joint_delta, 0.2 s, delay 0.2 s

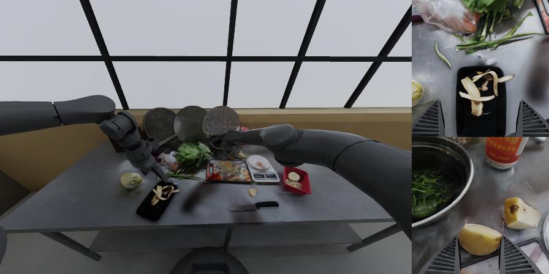R joints 30 -4 -132 -36 157 -14 -42, 753 -187 25, 49 -25 -83, -33 -94 9, 65. L joints -60 75 118 -114 -134 64 43, 448 286 169, 15 -6 -99, -35 -94 0, 119. Base. Camera 53 24 672, 84 0 -54, 0 -100 0

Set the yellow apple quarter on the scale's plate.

R549448500347506562459494
